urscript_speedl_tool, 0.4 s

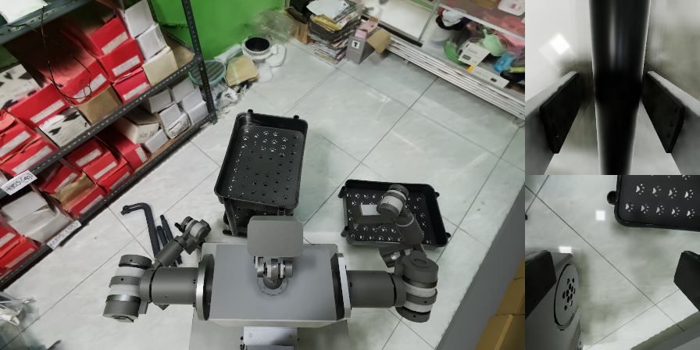R 425 1102 423, -2 100 1, 100 2 2, 86. L -325 1417 440, -1 100 0, 59 0 81, 45. Camera 1430, 0 86 52, 100 0 0

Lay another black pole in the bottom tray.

speedl(in_tool([0.000, 0.000, 0.000, 0.00, 0.00, 0.00]), a=5) # right
rq_move(0) # right
speedl(in_tool([0.005, 0.007, -0.022, 0.00, 0.00, 0.00]), a=5) # left
rq_move(218) # left
